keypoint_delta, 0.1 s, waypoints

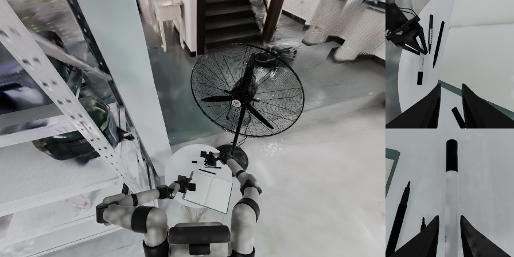R 62 1169 621, -57 82 5, 10 1 100, 26. L -50 1083 442, 61 65 46, -3 60 -80, 26. Camera 1182, -2 77 64, 100 3 0

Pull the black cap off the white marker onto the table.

R500499499503500527498499475 L500500500500507492500494508
